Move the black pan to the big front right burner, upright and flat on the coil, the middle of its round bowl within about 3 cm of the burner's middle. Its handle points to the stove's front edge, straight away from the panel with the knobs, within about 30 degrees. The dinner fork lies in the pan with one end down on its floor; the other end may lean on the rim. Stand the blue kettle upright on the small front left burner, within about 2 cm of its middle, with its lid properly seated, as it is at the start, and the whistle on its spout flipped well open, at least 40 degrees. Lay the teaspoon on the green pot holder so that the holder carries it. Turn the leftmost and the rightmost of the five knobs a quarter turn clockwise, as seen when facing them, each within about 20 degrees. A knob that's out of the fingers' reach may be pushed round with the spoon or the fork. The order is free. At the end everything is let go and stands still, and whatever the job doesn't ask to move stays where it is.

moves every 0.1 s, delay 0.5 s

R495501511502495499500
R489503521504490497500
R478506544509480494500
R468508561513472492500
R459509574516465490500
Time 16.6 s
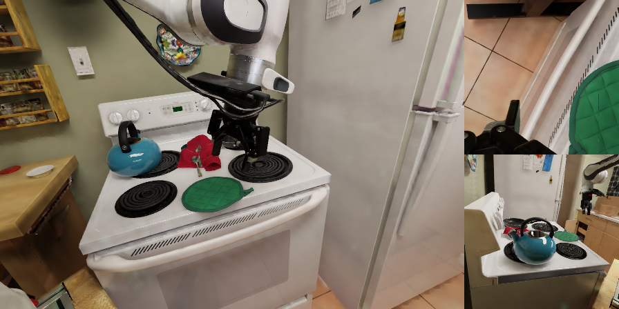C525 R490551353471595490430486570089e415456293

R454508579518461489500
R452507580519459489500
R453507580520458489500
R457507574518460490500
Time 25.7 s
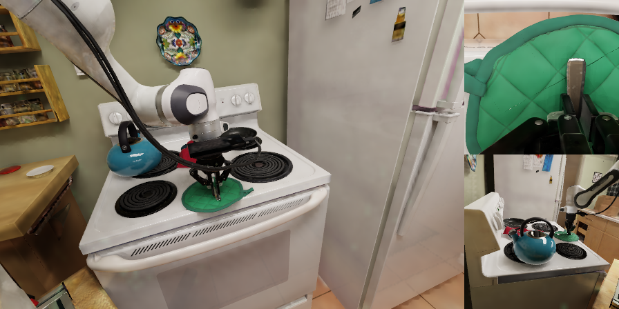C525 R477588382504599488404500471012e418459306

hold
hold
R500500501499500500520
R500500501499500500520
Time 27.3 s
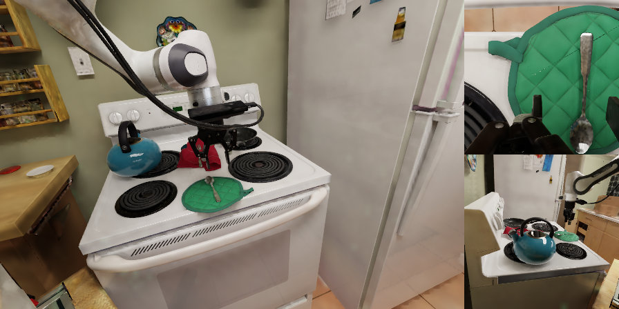C525 R483563393508599491404505471065e416458304

R551501590525497511500
R548500587525497510500
R537501573520497508500
R528501559516497507500
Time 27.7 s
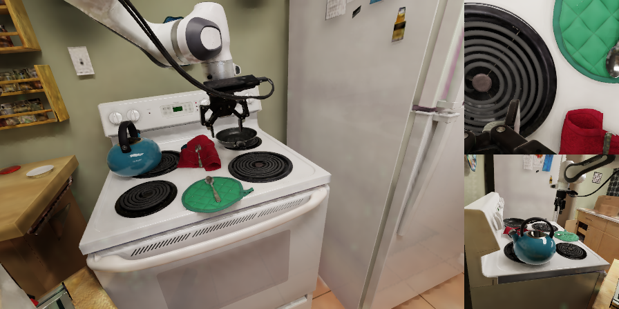C525 R492553416501600507404503471089e424462314

R516502542510497505500
R509502529507498503500
R504502520504498502500
R501502516503498502500
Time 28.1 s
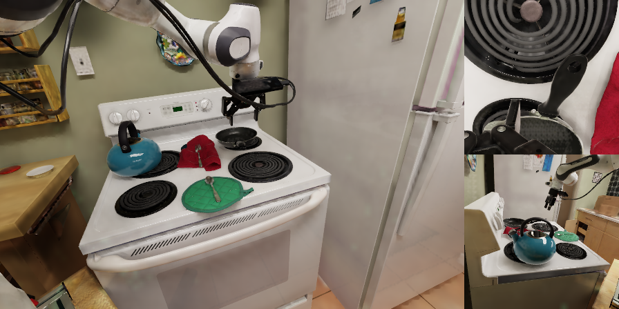C525 R506552437492595531404502471088e434469324

R501502513503498502500
R501503512503498502500
R501505510502498502500
R502504506
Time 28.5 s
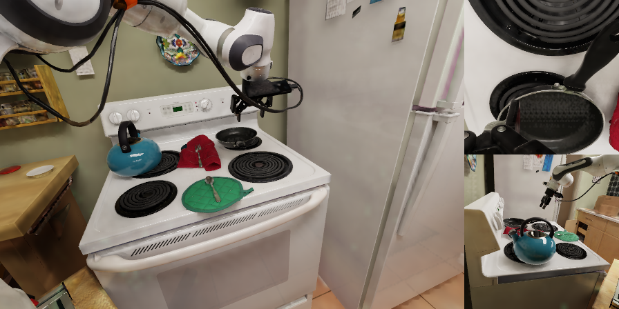C525 R510552444490592537404502471088e439474328

R501502503
hold
R498498499
R497498498
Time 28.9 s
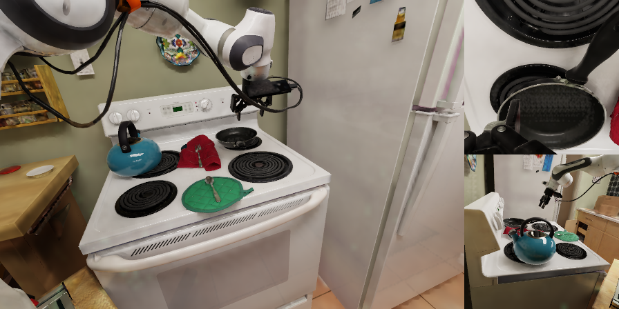C525 R509551446489592539405501470088e440475329

R497499498
R498499497
R498500497
R499500498
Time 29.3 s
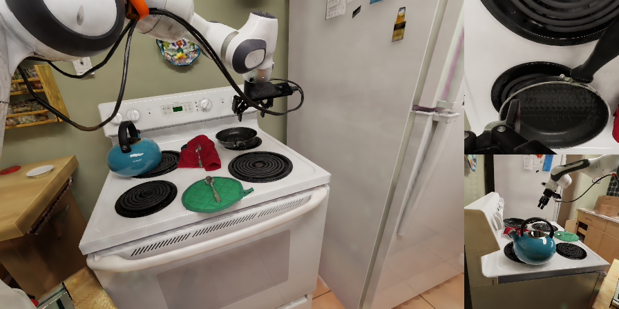C525 R510552448488591540405501469088e441477330

R499499498
R499499498
R499499498
R494507500499504500468
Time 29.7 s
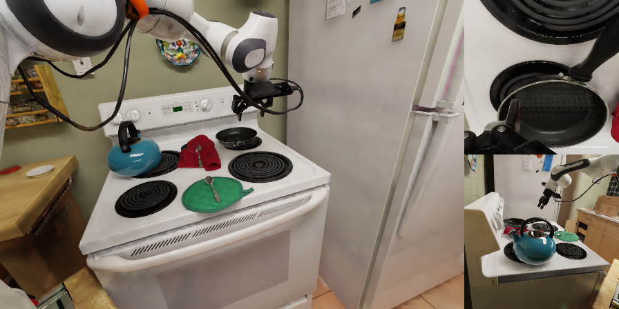C525 R510552448488591539405501469088e441477330

R489514502498507500468
R478530506496513499471
R469544510495519498481
R468552511494519497490
R471555511494517497500
R484550509496512496500
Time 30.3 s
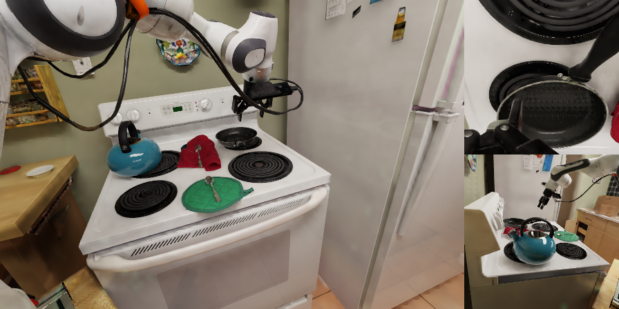C525 R509553447487591539405499470075e440477331

R497546509498508496500
R505538507499505496500
R508531507499504496500
R508520505499503497500
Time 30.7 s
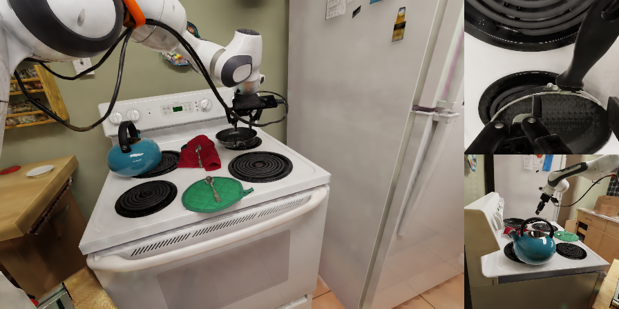C525 R499566452492593536401497485056e438477334

R506511505500503497500
R506504505500502496500
R506502505500502496500
R505502505500502497500
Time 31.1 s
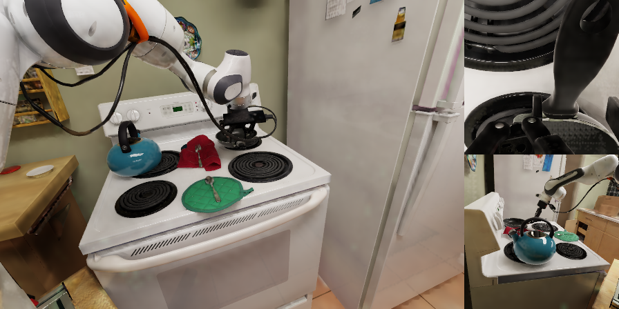C525 R497578454494594535401497490056e437480337

R505502505500502497500
R504503504500502497500
R503503504
R502503502
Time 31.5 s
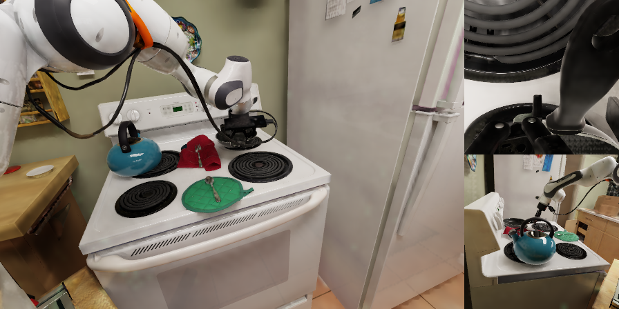C525 R497580454494594534401497490056e438481338

R501502501
hold
hold
hold
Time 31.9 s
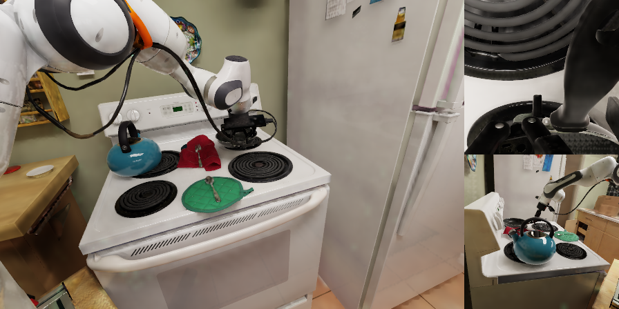C525 R498580455497594535400500492056e437481338

hold
hold
hold
R500500500500499500460
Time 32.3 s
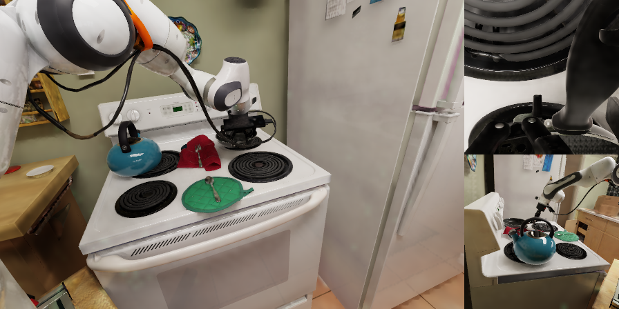C525 R498580455498594534400500492056e437481339

R500500500500499500460
R500500500500499500460
R499500500500500500460
R499490500500500500467
R499480499500500500474
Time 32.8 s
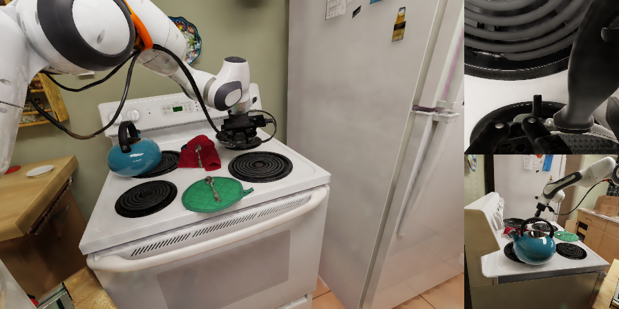C525 R498580456498594535400500492053e437481339

R502469492500499501474
R504459485500499501474
R512462464501498501490
R519469445501497501490
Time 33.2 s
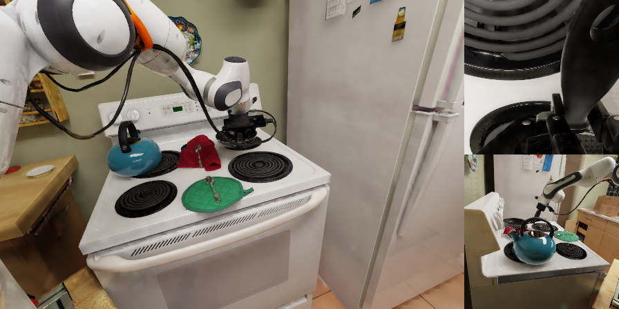C525 R498580456498594534400500492026e437481339

R523479425501495501490
R523486412501494502490
R520489407502494502490
R517489406503494502490
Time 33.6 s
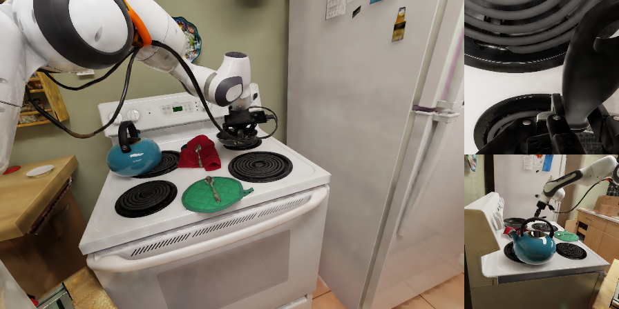C525 R500574454498594534400501492025e437479336

R514489407503493502490
R512489408503493502490
R510490417503493502490
R508490426504494502490
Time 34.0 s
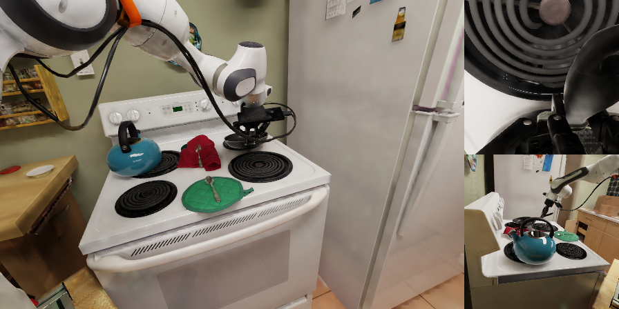C525 R513572434497594534401501488025e438474328

R500499448504496501490
R494508466504497501490
R488513484503497501490
R486516493503498501490
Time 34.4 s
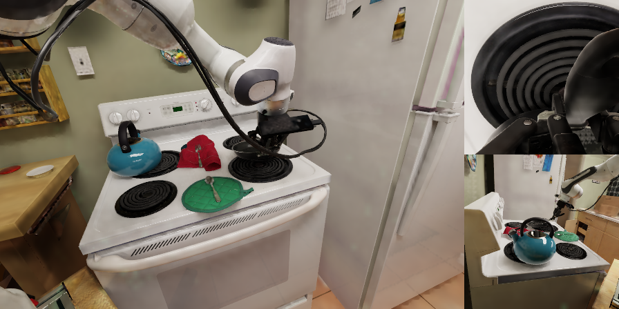C525 R523572407495594534402501482025e438468318

R488516496
R490516498
R491511499
R492506500
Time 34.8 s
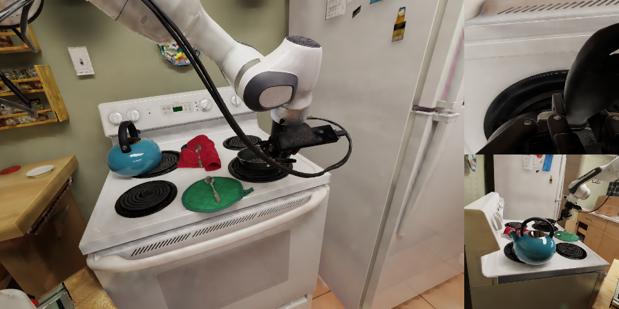C525 R526575394493593535402500480025e438466313

R492502501
R492501501
R492501501
R492501501
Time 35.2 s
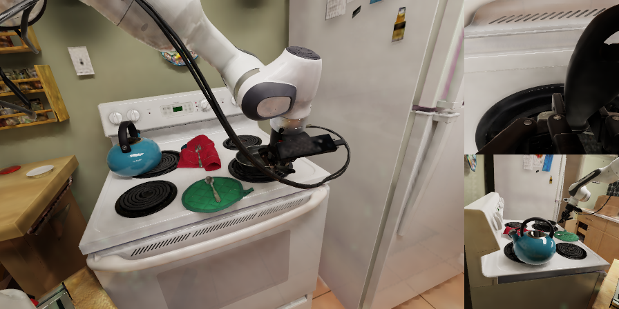C525 R525579393492593535402499479025e438467314

R493501500
R494500499
R494499498
R495498497
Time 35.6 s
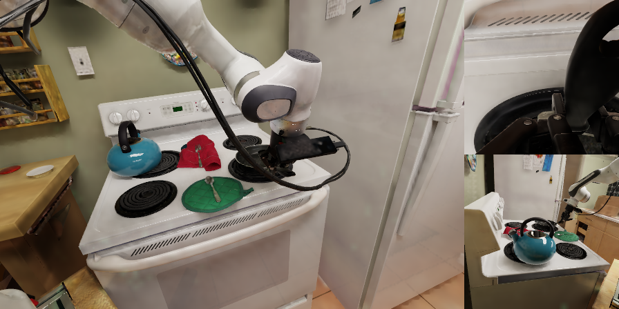C525 R525580393492593535402499479025e438467314

R497498497
R499498498
R501498498
R501498499
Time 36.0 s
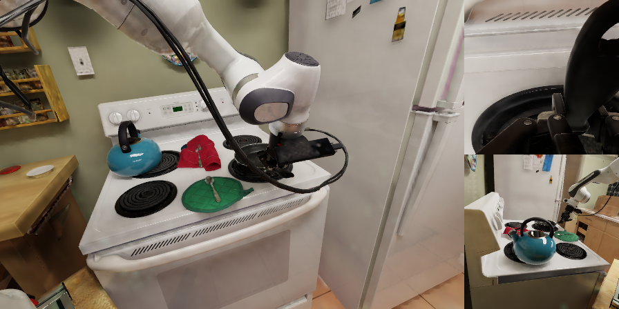C525 R524580394492593537402500479024e438467314

R502498499
R502498499
R502498499
R502498500
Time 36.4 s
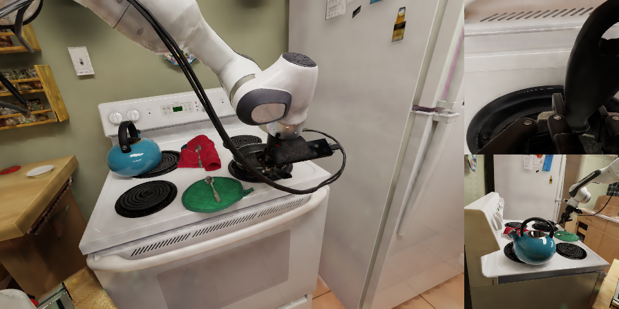C525 R523580393492593537402500478024e437466313

R502498500
hold
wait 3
R500499501500500500532
R500499501500500500532
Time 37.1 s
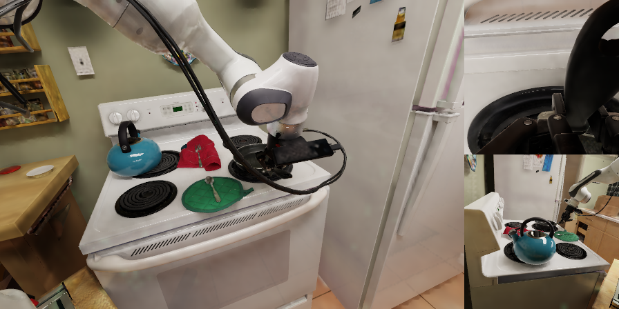C525 R523580393492593537402500479024e437466313

R500488501500500500531
R500480501500500500523
R498463501499500500514
R497450500498500500505
R485453506498501501532
R474461513497501501532
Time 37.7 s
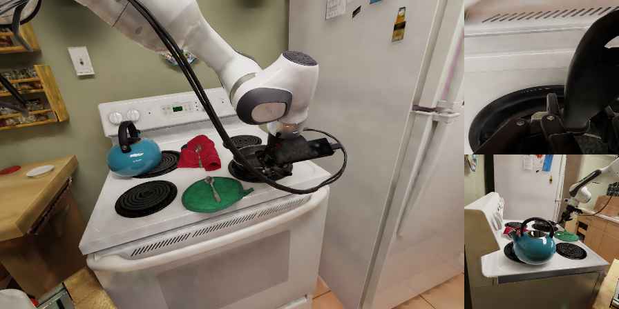C525 R523579393492592537402501479042e436466312

R454478524496501501529
R438491535496501500520
R426500541495501500511
R422503541495502500500
